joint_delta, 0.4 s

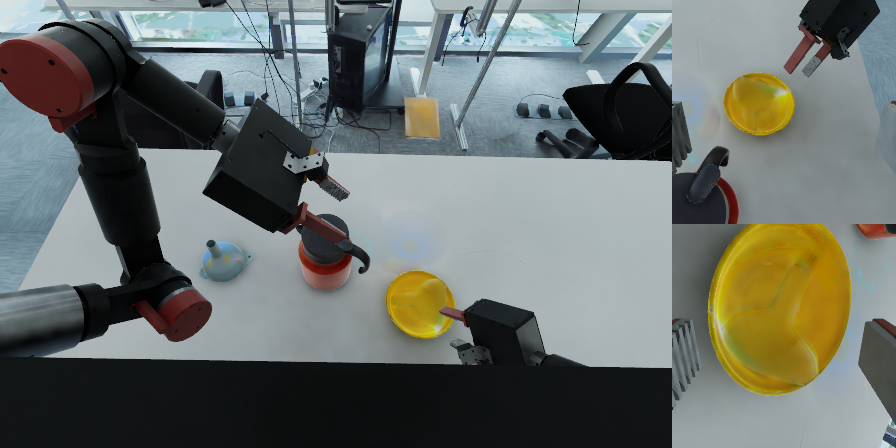R joints 64 -79 -87 -135 32 77 -113, 251 -218 134, 48 39 -78, 71 36 61, 60. L joints -122 -117 119 -119 -49 122 11, 344 2 374, -17 -75 -64, -98 7 17, 70. Torso joints 619. Base. Head 0 60. Camera 109 3 734, 52 0 -86, 1 -100 1

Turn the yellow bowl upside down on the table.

R537456435572344516500470 L500500500500500500500501 E500500
